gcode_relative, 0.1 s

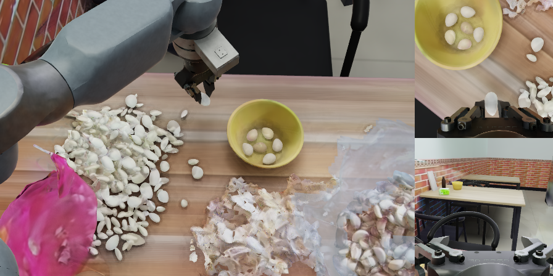R 423 -323 310, 93 28 -24, 29 -96 2, 103. L 641 129 90, 6 -5 -100, -69 72 -8, 20. Camera 105 50 945, 46 6 -88, 13 -99 0

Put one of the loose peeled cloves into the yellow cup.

T2 G91 G1 X-5.4 Y-21.7 Z4.1 A-0.5 B-0.6 C-0.1 S8.2
